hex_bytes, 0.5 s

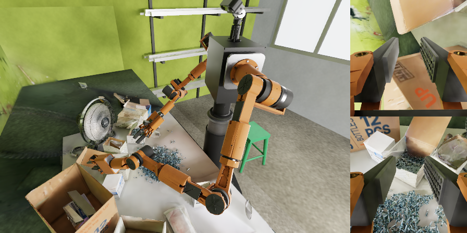R -220 664 740, -69 59 -42, -53 -1 85, 36. L -396 654 546, -75 52 41, 47 85 -22, 28. Base. Camera 868, 0 56 83, 100 0 0

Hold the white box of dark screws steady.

8008008008008008008467E582386584984C88E9E1800800800
